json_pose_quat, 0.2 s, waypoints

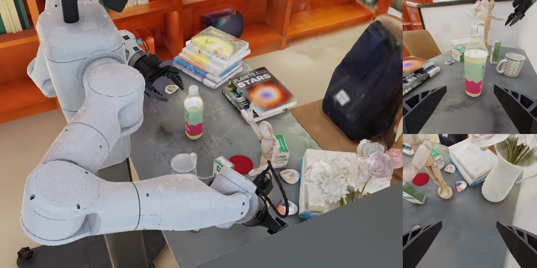R 256 -414 207, 53 21 -82, 38 -92 1, 89. L 281 226 124, 40 -85 -33, -90 -43 2, 90. Camera -137 -935 1090, 30 66 -69, 91 -41 0
{"right": {"position": [0.256, -0.414, 0.207], "rotation": [0.056, -0.935, -0.187, -0.295], "gripper": 0.089}, "left": {"position": [0.281, 0.226, 0.124], "rotation": [0.315, 0.694, -0.431, 0.483], "gripper": 0.090}}

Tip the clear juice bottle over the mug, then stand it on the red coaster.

{"left": {"position": [0.289, 0.203, 0.117], "rotation": [0.337, 0.664, -0.458, 0.485]}}
